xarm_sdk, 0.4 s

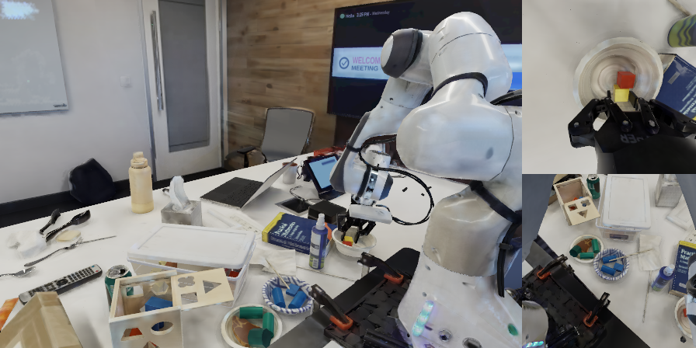R 414 -384 35, 17 3 -99, 71 69 14, 45. Camera -105 556 632, 69 -65 -33, -68 -74 3
arm.set_servo_cartesian([413.8, -383.6, 35.3, 171.8, 5.2, 133.1])
arm.set_gripper_position(439)

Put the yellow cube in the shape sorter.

arm.set_servo_cartesian([412.8, -383.0, 33.9, 172.4, 5.6, 133.1])
arm.set_gripper_position(1)
